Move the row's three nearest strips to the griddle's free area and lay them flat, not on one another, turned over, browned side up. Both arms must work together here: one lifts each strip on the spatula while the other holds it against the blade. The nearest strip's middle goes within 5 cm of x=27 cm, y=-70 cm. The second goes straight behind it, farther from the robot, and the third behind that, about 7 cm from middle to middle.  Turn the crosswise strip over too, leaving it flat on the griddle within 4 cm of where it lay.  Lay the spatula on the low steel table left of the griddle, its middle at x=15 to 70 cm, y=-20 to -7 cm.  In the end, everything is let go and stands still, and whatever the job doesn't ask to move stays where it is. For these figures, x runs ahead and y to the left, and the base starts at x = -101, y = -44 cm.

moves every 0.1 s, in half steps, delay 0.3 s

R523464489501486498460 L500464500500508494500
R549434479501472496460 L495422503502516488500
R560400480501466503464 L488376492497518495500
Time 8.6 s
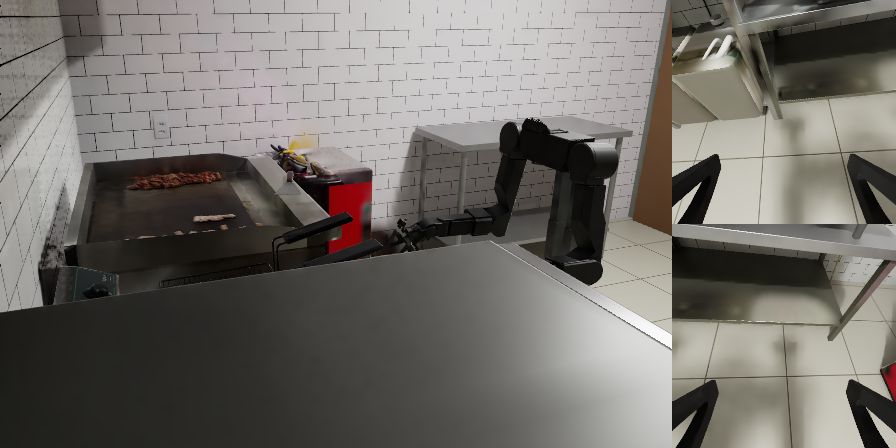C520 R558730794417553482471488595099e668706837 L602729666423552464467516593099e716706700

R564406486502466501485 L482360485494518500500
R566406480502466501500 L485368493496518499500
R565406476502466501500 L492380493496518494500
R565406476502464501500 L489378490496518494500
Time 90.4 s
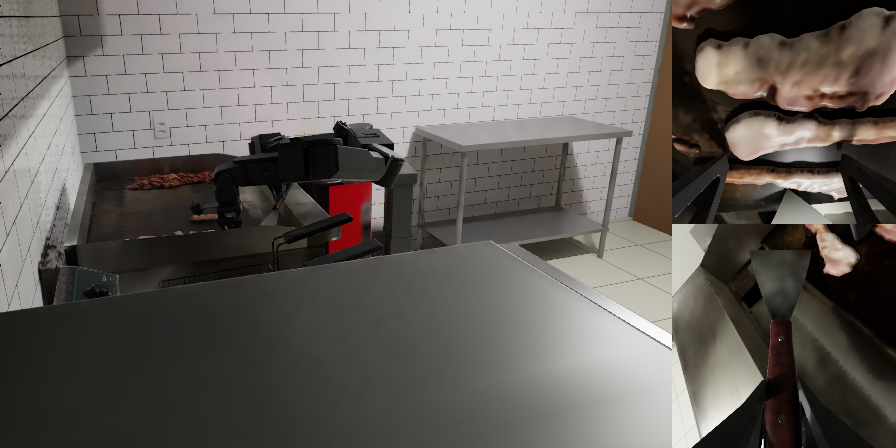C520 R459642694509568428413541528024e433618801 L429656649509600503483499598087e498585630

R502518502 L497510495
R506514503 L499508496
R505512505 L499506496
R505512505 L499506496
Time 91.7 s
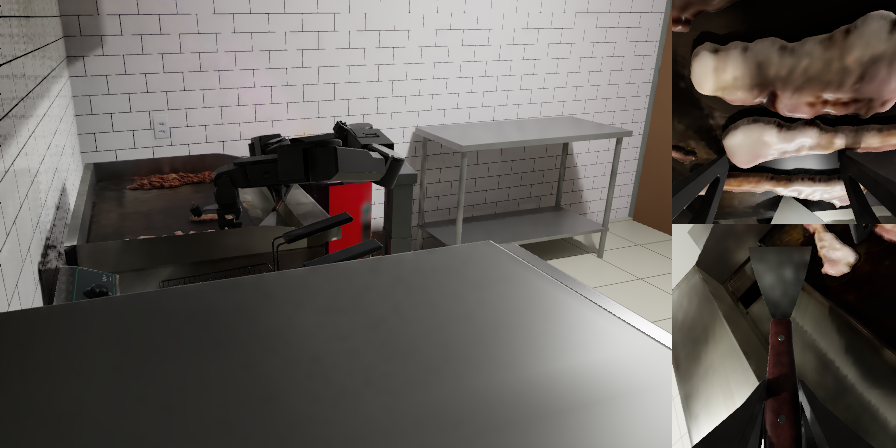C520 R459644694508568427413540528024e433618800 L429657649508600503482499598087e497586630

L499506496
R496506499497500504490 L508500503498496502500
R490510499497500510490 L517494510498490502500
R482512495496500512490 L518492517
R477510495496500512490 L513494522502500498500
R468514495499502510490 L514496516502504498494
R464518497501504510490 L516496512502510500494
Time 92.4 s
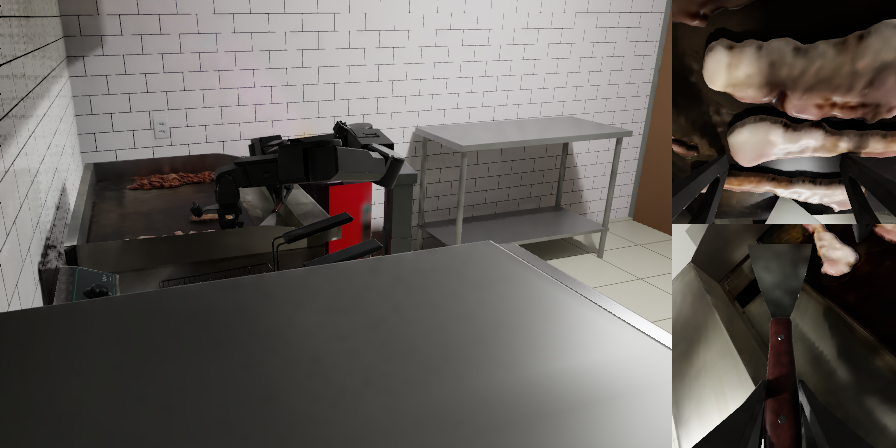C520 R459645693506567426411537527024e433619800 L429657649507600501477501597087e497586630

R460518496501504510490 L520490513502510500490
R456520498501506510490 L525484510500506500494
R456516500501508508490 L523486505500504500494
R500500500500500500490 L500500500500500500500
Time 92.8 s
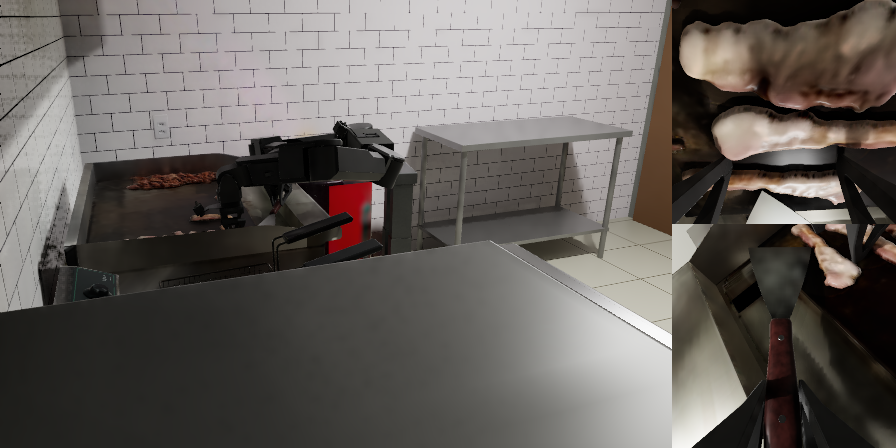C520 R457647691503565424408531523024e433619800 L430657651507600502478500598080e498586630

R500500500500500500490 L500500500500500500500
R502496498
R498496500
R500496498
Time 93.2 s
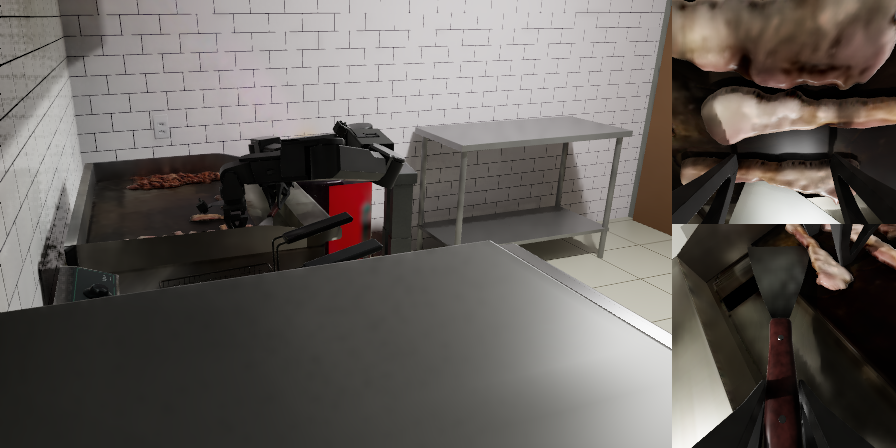C520 R455649691501566425407529523024e433619800 L432655653508600502481500598073e499585630

R503484494505504495490
R506474489510510487490
R498474488505506491490
R488478486
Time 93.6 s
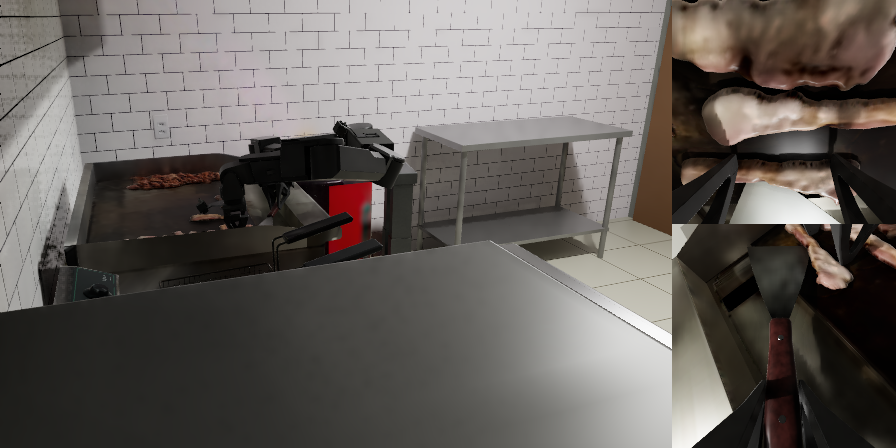C520 R455649691501566425408530524024e433619800 L432655653508600502481500598073e499585630

R483484493
R482484495
R484484496
R485484494
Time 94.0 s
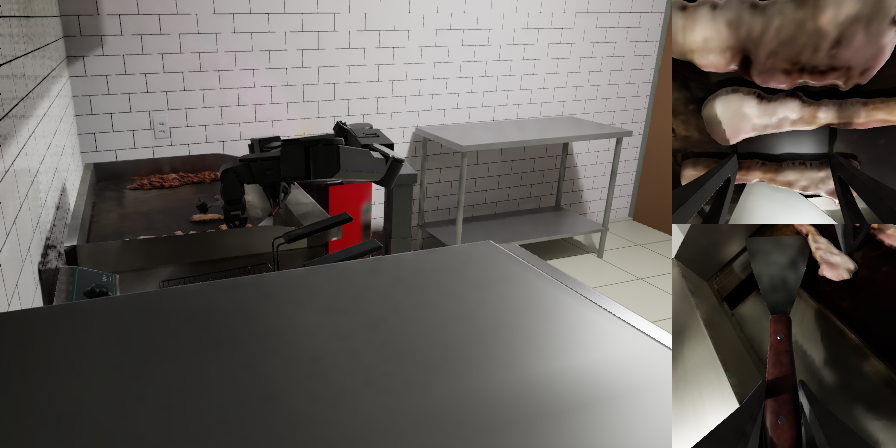C520 R457648691504569428410534527024e433618798 L432655653508600502481500598073e499585630

R487484494
R486484496
R488486496
R490488497
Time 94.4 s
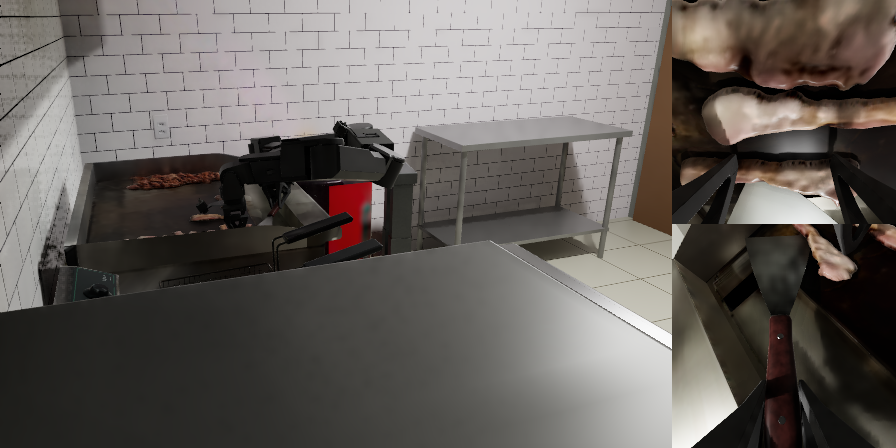C520 R456648691505570428410534527024e433618798 L432655653508600502481500598073e499585630

R492490497
R492492497
R494496499
R496498499
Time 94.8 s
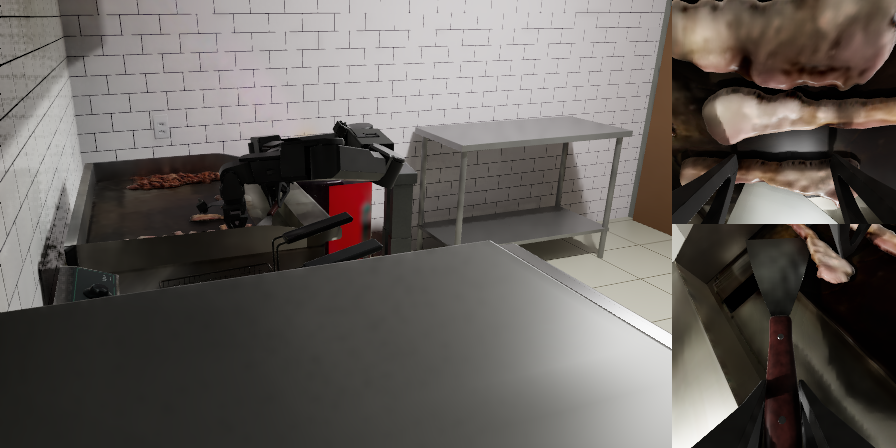C520 R456647691504570428410534527024e433617798 L432655653508600502481500598073e499585630

hold
hold
R498500502 L502502498500496500500
R494500501 L505504497500492502500
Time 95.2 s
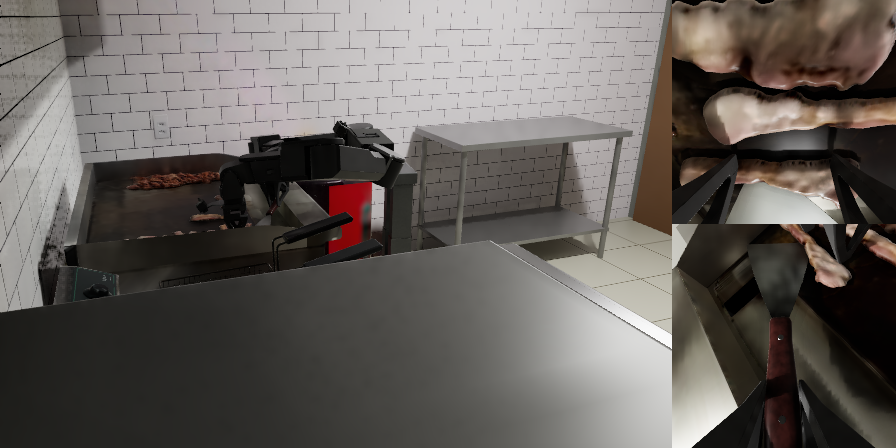C520 R455646690504569428410534528024e433617798 L432655653507600502481500598073e499585630

R492502503497500504490 L507502497
R489506505497500506490 L510500497
R487510506499500508490 L510498499502504498500
R484516510501500508490 L508498499502508498500
R484518510501500508490 L508498499
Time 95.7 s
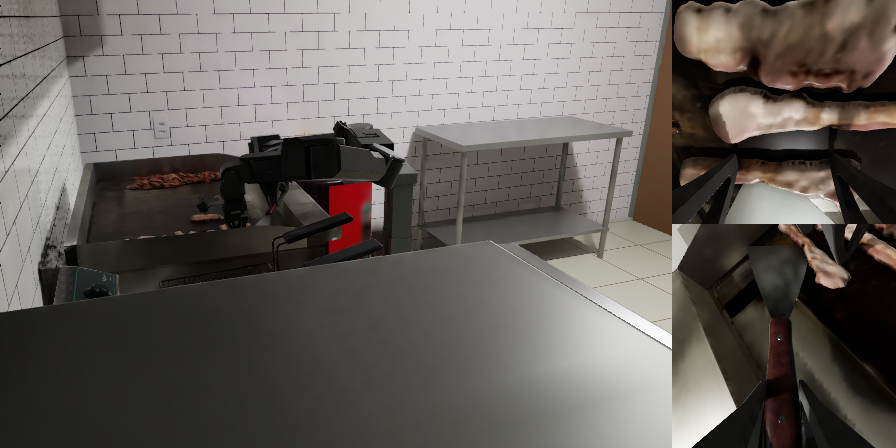C520 R455646690503569427410534528024e433617798 L432655653506600501478501597073e499585630

R484518510501500508490 L509498495500502500500
R484516510501502506490 L508500497
R484514510 L507502497
R486512510 L505504497
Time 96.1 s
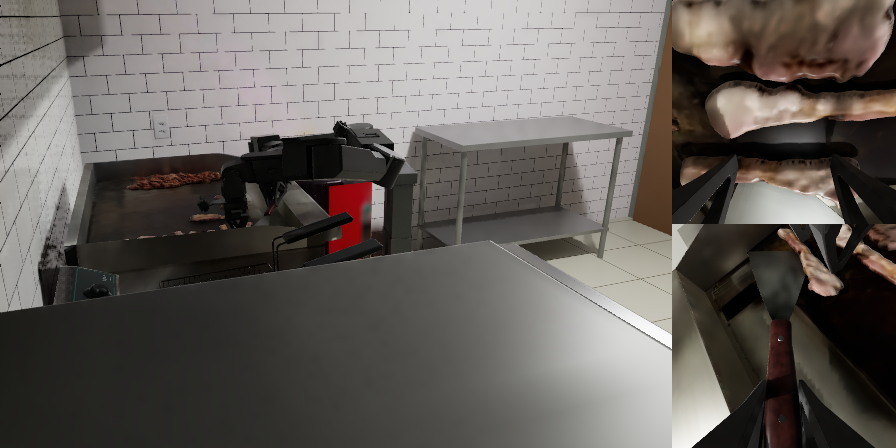C520 R453646690501567426408530526024e433617799 L433654653507600502482500598073e500584629

R488512510 L505504497
R489512508 L505504497
R489512508 L505504497
R489512508 L505502497
R491510509 L503502496
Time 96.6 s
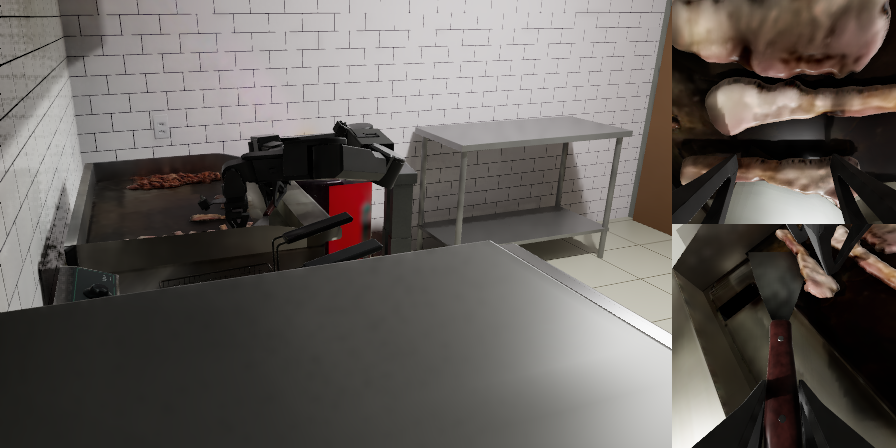C520 R453646690500566425408529525024e433617799 L433654653506600502483500598073e501584629

R493510507 L503504496
R495508505 L502504498
R495506503 L502504498
R495506503 L502504498
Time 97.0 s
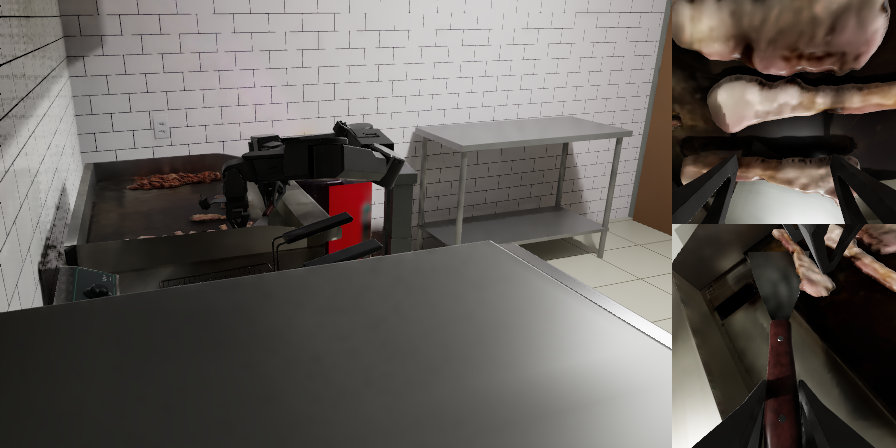C520 R452647690499566425407528526024e433617800 L433653653506600502483499598073e501584629

R497506504 L500504498
R495504503 L500504498
R498504502 L500504498
R498504502 L500504498
R498504502 L502504498
R498504502 L502504498
R498504502 L500504498
L500504498
R495498507498502498490 L502504498
R494492511496504497490 L500504498
R496490512493504505490 L500484500
R507488505490500513490 L499464504500496498500
R512482502489496519490 L497450508500502502500
R533478499491490519490 L490442513499508504500
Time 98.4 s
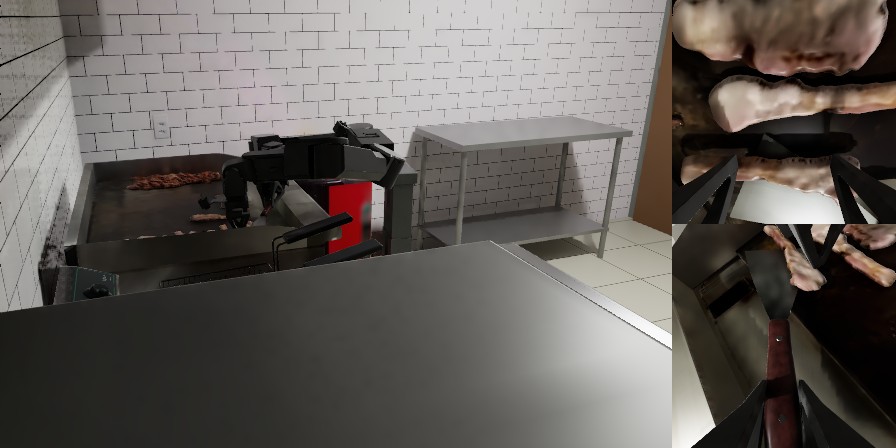C520 R450648692498567426408527527024e433617801 L433653653506600502482499598073e501584629

R546474505491486521490 L482442530499512508460
R549468513491482523490 L474450543498514512460
R532468531491484521490 L466456566498518512473
R522470544491488519490 L458452583498520514493
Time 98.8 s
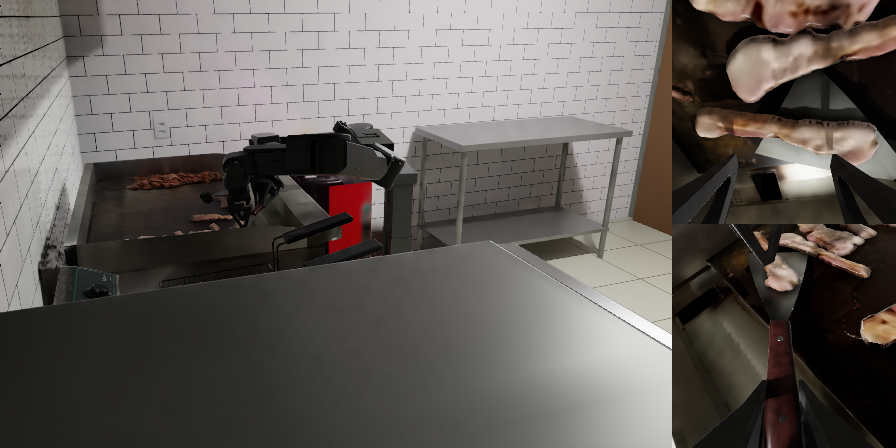C520 R443648696483564425408518536024e433616806 L436647653510600502483499599065e503581629

R528474532492488513490 L463458571500516512500
R532474527494484511490 L464462570501516510500
R528470530494484515490 L459462575501514510500
R516468543494488517490 L453458586500514512500
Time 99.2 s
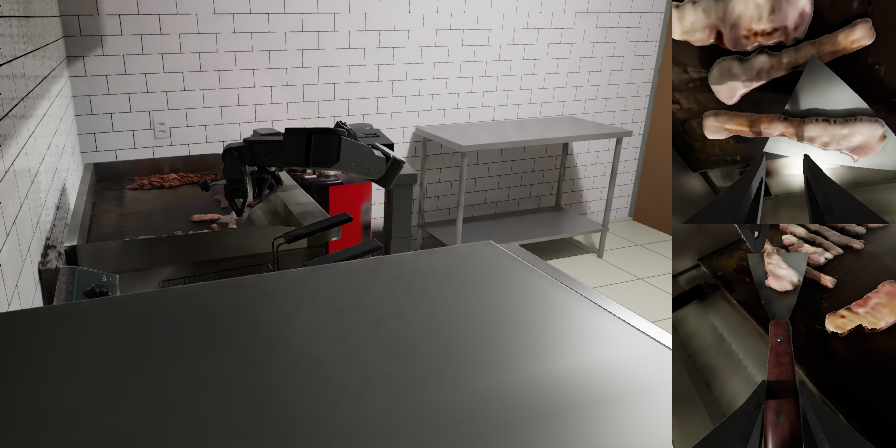C520 R439646706474559424408508537024e434613815 L432642662505600500491500600029e500578633

R525472526494488511490 L462466565501510510500
R530474516495486507490 L466470556503508508500
R532472517495484507490 L461470559503504508500e470476540
R522466527495486509490 L454466570503504510500e463472549
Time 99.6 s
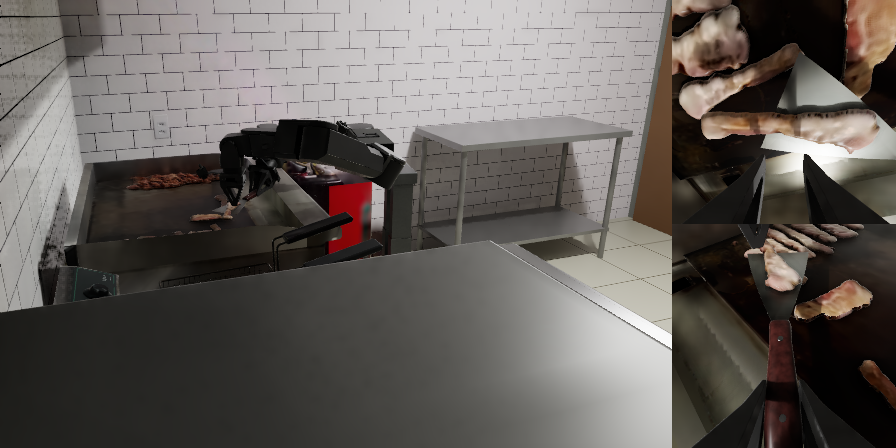C520 R434644716468556424408501539024e437611827 L427638673501600499500501600029e494575638

R514466532495488509490 L454464570500506512500
R513464534495488507490 L453462572502504512500
R515462537495488505490 L450462580502504512500
R511458538493490505490 L447466585502506512500
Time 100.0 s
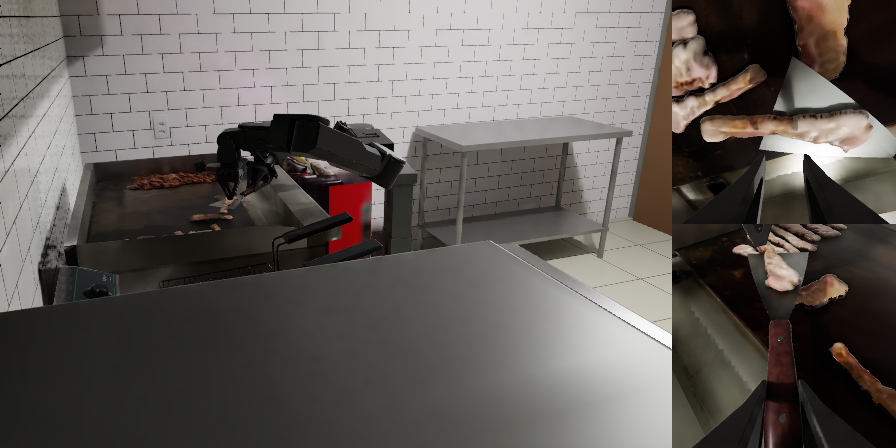C520 R432643724467555424408499539024e439610835 L423636682498600500503500600029e489573643

R519464519493488503490 L460474567503504508500
R520470517495488503490 L463482563503504505500
R515470522495488503490 L455482572503504505500
R503468537495492503490 L451482588503506505500
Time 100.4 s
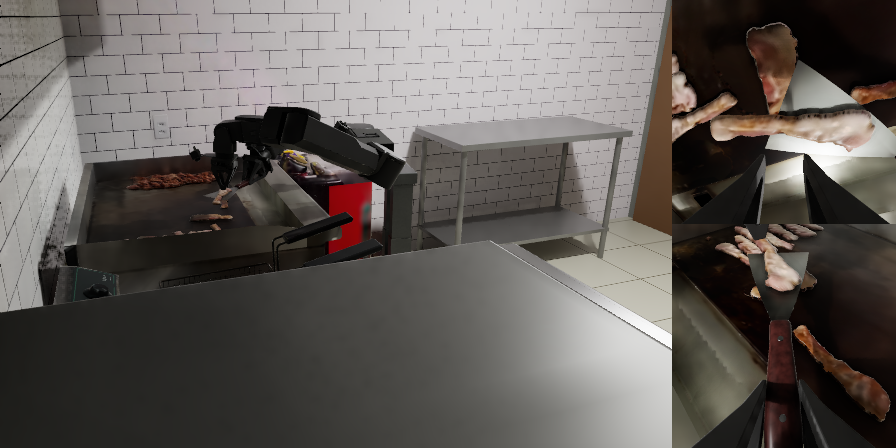C520 R426640737463554425409497542024e447609850 L415632694492600499505501600029e482570652

R507470519495492503490 L462482569504504503500
R507474509493492503490 L465484558
R514476504493486503490 L466486556506502503500
R509478509496490501490 L469488560504504503500
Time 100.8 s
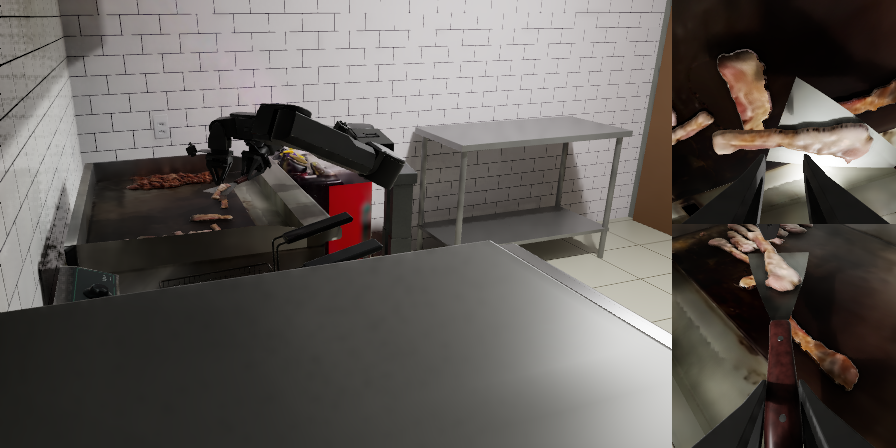C520 R424639746463555425409497542024e452609858 L410631703491600499508502600029e476570660

R505480505496492501490 L474488555504504503500
R516478490494488501490 L477486547503502505500
R520478487493488503490 L480488542506502503500
R520480485495488503490 L482490538
